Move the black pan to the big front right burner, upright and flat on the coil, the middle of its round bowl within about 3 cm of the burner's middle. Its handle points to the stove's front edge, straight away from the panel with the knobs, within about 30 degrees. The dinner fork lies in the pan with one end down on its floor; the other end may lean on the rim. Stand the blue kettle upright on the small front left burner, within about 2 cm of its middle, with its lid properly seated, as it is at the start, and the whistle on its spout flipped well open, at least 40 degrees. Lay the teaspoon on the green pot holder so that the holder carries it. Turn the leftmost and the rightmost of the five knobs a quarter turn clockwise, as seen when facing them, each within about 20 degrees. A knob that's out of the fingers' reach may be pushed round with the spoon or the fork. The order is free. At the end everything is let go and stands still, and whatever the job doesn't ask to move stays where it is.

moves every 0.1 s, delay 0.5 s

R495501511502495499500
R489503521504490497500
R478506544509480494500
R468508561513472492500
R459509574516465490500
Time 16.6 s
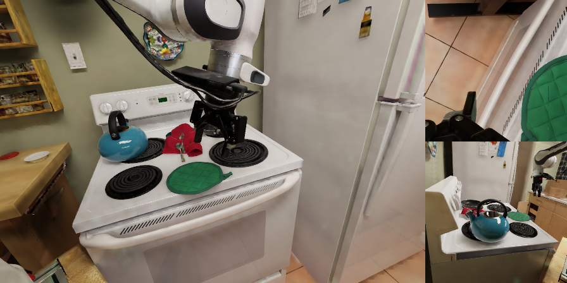C525 R490551353471595490430486570089e415456293

R454508579518461489500
R452507580519459489500
R453507580520458489500
R457507574518460490500
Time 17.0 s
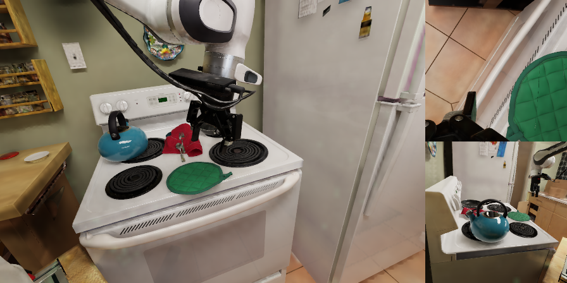C525 R487553364476597491419485557089e414456294

R461507570517462491500
R472506555513471493500
R481506542510478495500
R492504524506487497500
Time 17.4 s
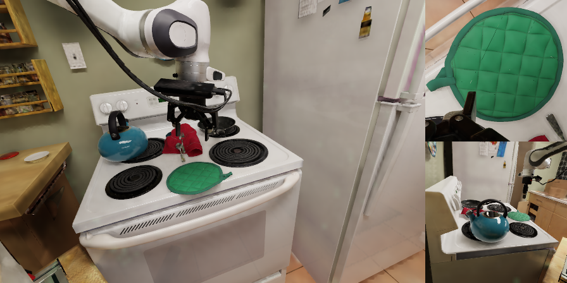C525 R473556390489599502402489517089e412456296

R498502513504493499500
R501500506503496500500
R501499504502498500500
R501499503
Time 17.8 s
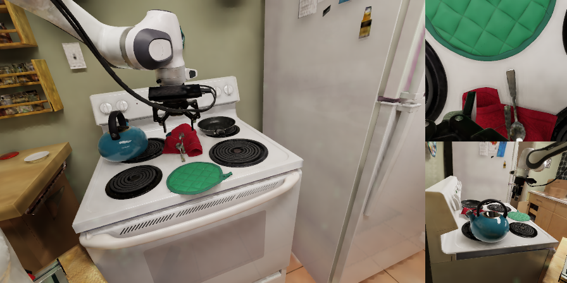C525 R461558409495599514402498483089e411457298

R501499503
R501499503
hold
hold
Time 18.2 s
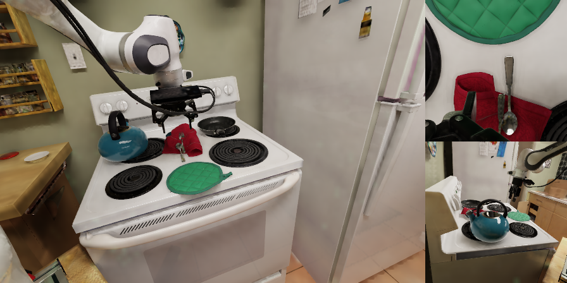C525 R461559411496599515403499477089e411457300

hold
hold
R499509507498499499460
R497518514495498498460
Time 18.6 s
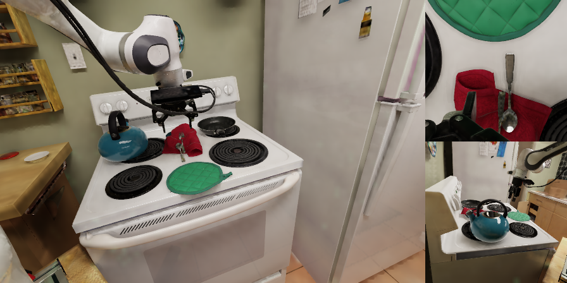C525 R461558412496599516403500477089e411457300

R494536528490496497460
R492550542486494495460
R493559542486496495464
R495562537488498496474
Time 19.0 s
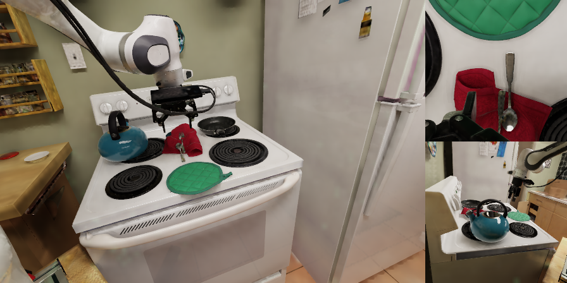C525 R461559412495599516403499477086e412457301

R500552524492500497483
R505540515496501497493
R506526509498501497500
R505518506499501497500
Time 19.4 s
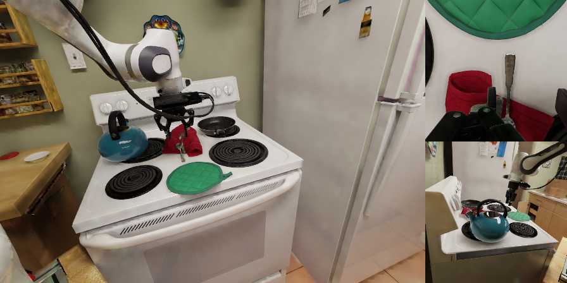C525 R458570419497600507404500471047e415460311

R504512504499501497500
R503510503499501497500
R503509502499502497500
R502508502499502498500
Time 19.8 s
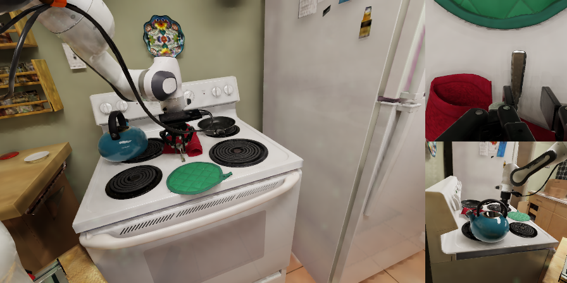C525 R457587424498600501405498469030e420465323

R502505502
R502502501
R502499501
R502499501
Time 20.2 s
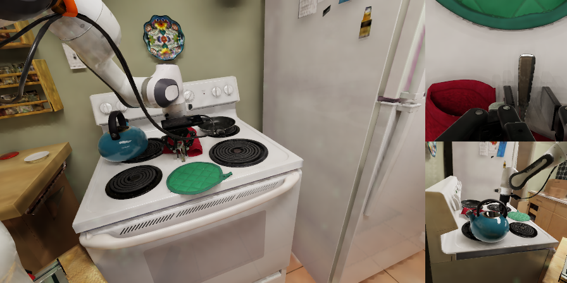C525 R457591424498600501405498469030e421467326

R502499501
R502499501
R502499501
R501499502
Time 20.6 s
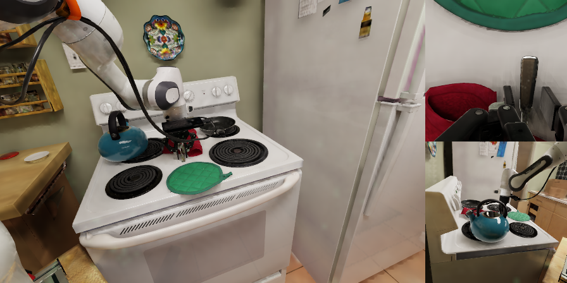C525 R457592424498600501405498469030e422467327

R500499502
R499500502
hold
hold
hold
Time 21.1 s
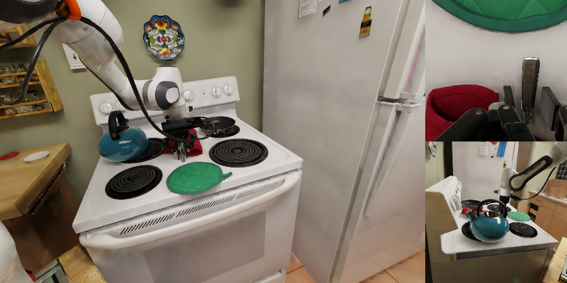C525 R458592424499600501404500471030e422467327

hold
hold
hold
R500499499500500500470
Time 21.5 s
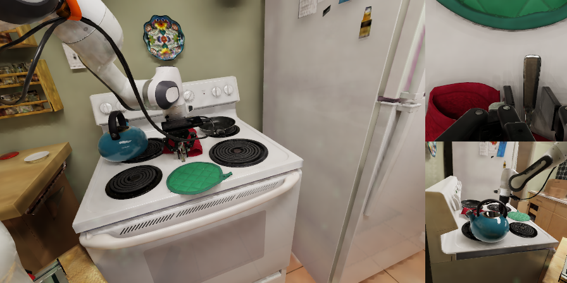C525 R458592425500600501404500471030e422467327

R500499499500500500470
R500499499500500500473
R500500499500500500483
R498499498498500504488
R497498498497500508488
R495497499496500513488
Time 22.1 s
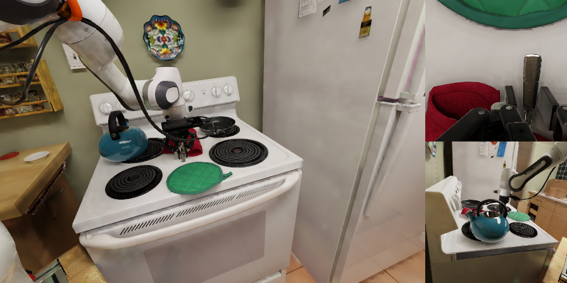C525 R458592425500600501404500471017e422467327

R495497500496499517490
R496497502496499519490
R496497503496498520490
R495497505496498519490
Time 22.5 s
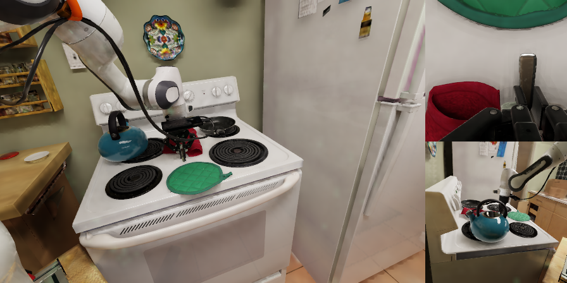C525 R457592425498600499404498471012e422468328

R494496506497498518490
R494482506499499514490
R494469506500499510490
R500461495501499504490
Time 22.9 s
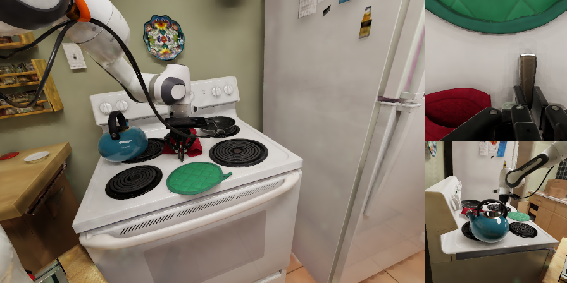C525 R456590423483598493406482473012e425470330

R505458484502498499490
R516468458501498493490
R527478436501498487490
R535487416500498483490
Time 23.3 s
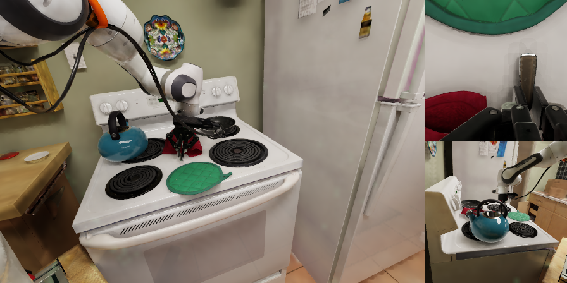C525 R456588423471595489409469474012e428472331

R537493407501498481490
R534496408502498481490
R529497412502498482490
R518507432503498487490
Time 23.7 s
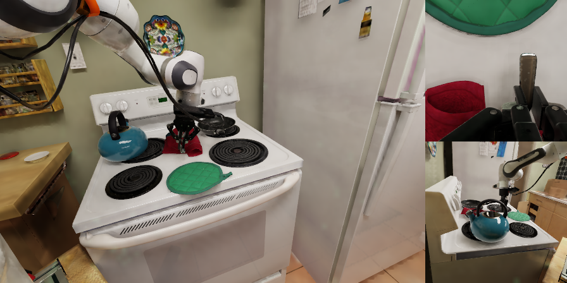C525 R461579418476596488407474473012e426468326

R508516451503499491490
R500522472503499495490
R497525484503499497490
R497523492503500498490
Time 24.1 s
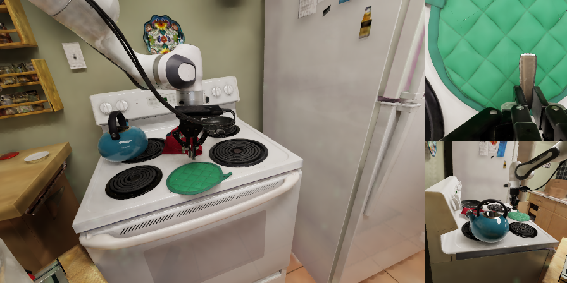C525 R475578394496599486405492471012e420461313

R499520495
R500514496
R500509497
R501505497
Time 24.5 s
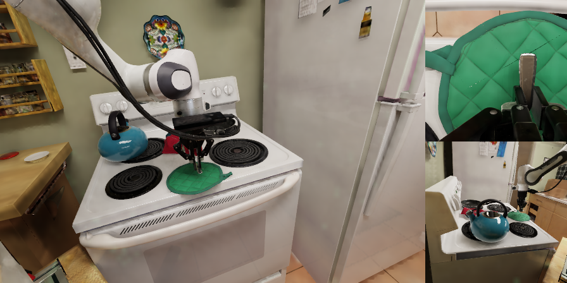C525 R477583383503599486405498470012e417458306

R501503497
R501502497
R501502496
R500502496
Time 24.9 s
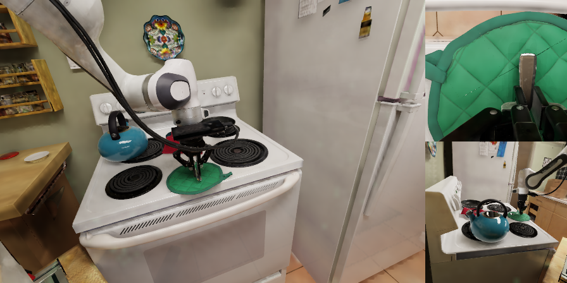C525 R476587383503599487405499470012e418459306

R500501496
R500499497
R499497498
R499497499
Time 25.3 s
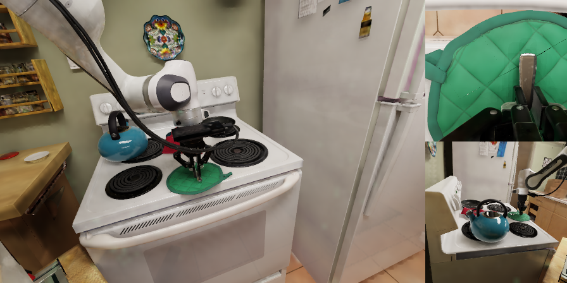C525 R477587383504599488404500470012e418459307

R499497499
R499498499
hold
hold
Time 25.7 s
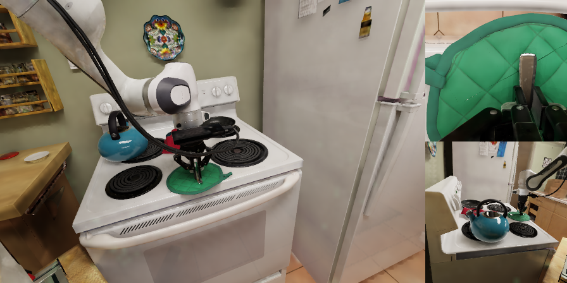C525 R477588382504599488404500471012e418459306

hold
hold
R500500501499500500520
R500500501499500500520
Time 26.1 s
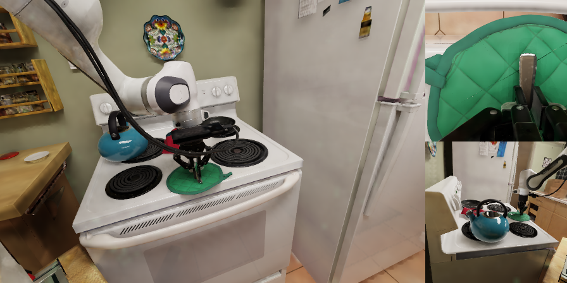C525 R477587382504599489404501471012e417458306

R500489501499500500520
R500478501499500500511
R503459510499500500540
R507443519499500501540
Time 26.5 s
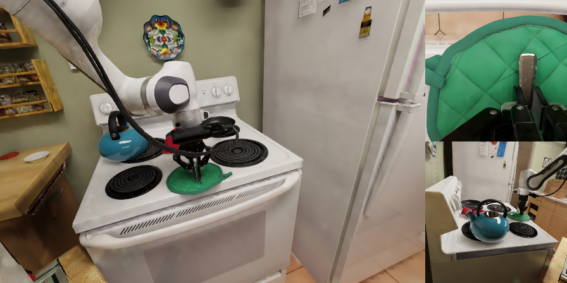C525 R477588382504599489404501471012e417458305

R514435539499500501540
R518434555500499502540
R524444570503499503540
R528455579505499506533
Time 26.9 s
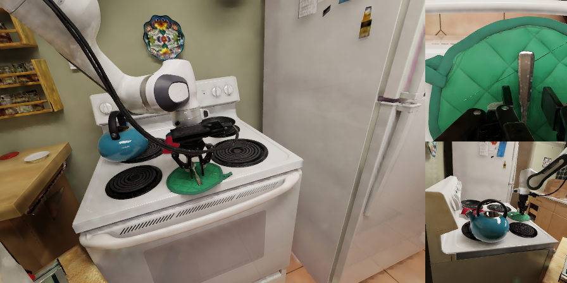C525 R477584382505599489404501471032e416458304

R535473587512498509524
R541486592517498511515
R547496593522497512505
R552499594525497512500
